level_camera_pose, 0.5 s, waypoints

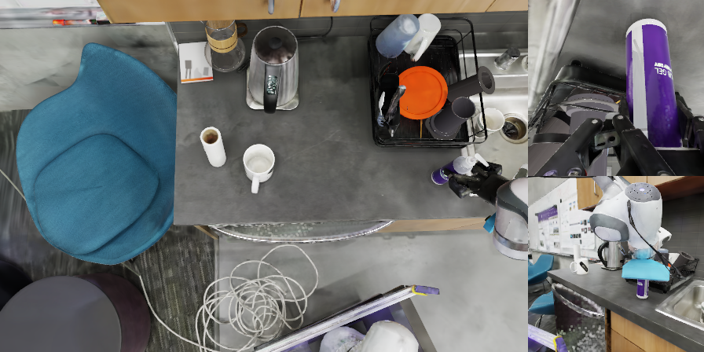R 532 1008 275, -36 70 61, -86 -1 -50, 48. Camera 1107, 0 97 24, 100 0 0
R633752319464570561414499450048

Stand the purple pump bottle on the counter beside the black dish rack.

R635752319465571561413500450008
